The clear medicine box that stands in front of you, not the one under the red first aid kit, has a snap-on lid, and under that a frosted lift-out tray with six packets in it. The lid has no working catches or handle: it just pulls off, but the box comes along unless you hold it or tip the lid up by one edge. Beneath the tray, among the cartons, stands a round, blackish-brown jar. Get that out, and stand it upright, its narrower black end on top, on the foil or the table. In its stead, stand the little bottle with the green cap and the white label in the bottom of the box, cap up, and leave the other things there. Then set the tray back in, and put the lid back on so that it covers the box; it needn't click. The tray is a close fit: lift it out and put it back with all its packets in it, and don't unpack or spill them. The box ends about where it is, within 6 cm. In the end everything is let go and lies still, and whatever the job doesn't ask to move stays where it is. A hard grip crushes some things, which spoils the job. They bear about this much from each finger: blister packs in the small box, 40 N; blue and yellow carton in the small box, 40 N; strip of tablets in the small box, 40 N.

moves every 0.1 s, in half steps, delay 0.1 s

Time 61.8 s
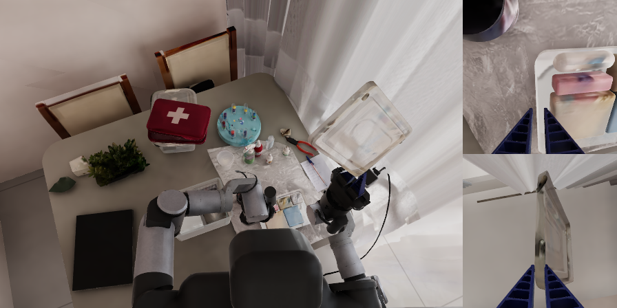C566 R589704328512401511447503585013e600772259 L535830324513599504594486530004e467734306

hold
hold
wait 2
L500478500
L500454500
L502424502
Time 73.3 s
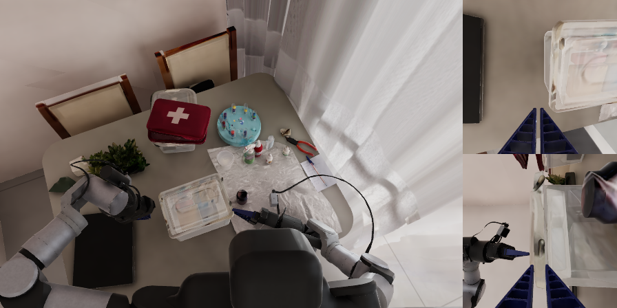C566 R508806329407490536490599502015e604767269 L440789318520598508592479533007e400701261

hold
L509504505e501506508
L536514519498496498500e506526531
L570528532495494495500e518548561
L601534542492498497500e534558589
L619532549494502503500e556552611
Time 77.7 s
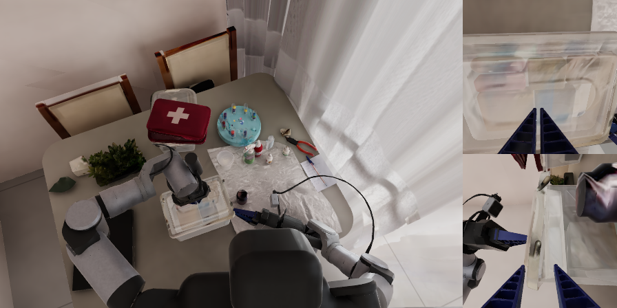C566 R509807329407490537490599502035e606766268 L478802335509599504593490534007e422716295

hold
R525500493
R547498484
R568476489
R577450498
R574442508
R562444506
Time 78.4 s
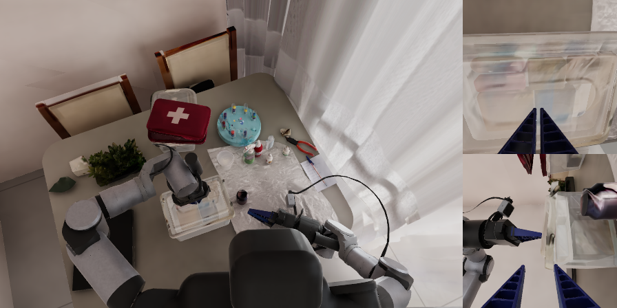C566 R526800328407491537491600501035e616761265 L478802335509599504593490534007e422716295

R534466503
R508490499
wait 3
L500500498
L503502496
L503502494
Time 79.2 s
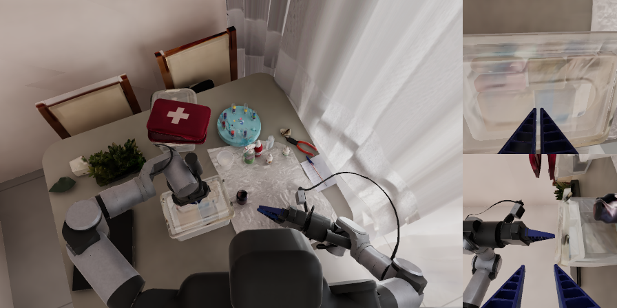C566 R530795329408490537490600502035e621757264 L478802335509599504594490534007e422716295

L503502492
L503504492
L501506492
L501506492
L501508494
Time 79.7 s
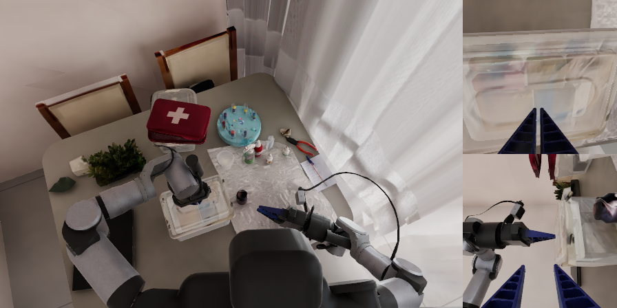C566 R530795329407490537490599502035e621757264 L478803333509600504594490534007e421716295

L502504498
L502504500
L502506500
L504510499
L502510498
L500500500
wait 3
L498476500
L494450497
L473424494
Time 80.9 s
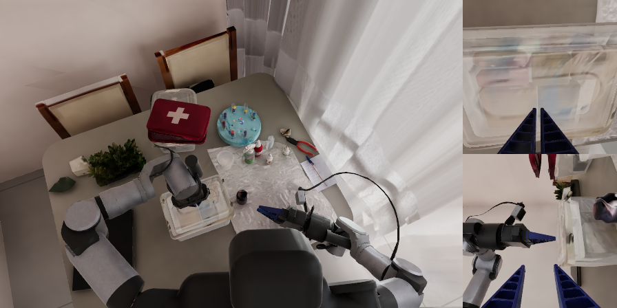C566 R530795329407490537490599502035e621757264 L477799332509600503593491534007e419713293

L450416485
L444424484502500500529
L452432483502502500529
L475460491502500500517
L496484501
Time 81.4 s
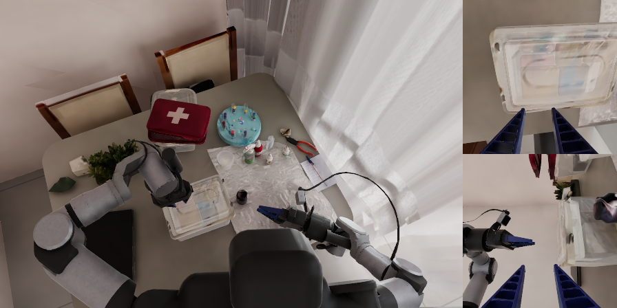C566 R530795329407490537490599502035e621757264 L465783328508600504594491534036e412704285

L504494501
L504496503
L504496503
L502496502
L502496502
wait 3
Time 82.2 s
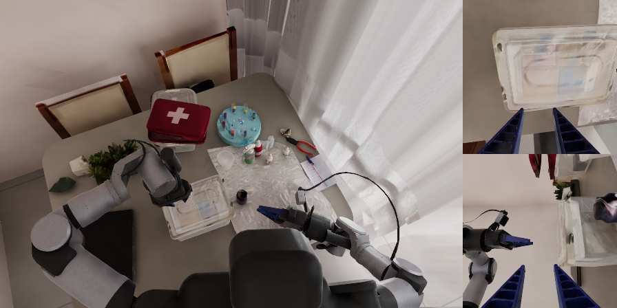C566 R530795329407490537490599502035e621757264 L466782329508600504594491534036e411703285

hold
hold
hold
hold
hold
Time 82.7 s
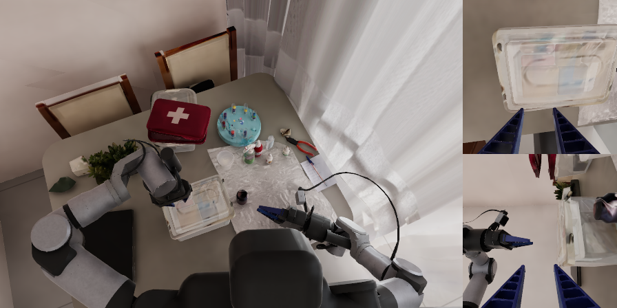C566 R530795329407490537490599502035e621757264 L466782329509600504593491534036e411703285

hold
hold
hold
hold
hold
